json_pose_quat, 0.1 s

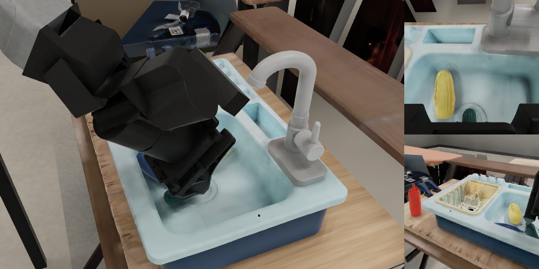R 371 -171 62, 67 20 -71, 16 -98 -13, 38. Camera 240 -541 460, 28 72 -63, 93 -37 -1
{"arm": {"position": [0.371, -0.171, 0.062], "rotation": [0.091, -0.924, -0.048, -0.369], "gripper": 0.038}}

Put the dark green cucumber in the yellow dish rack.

{"arm": {"position": [0.372, -0.167, 0.044], "rotation": [0.103, -0.927, -0.039, -0.357]}}
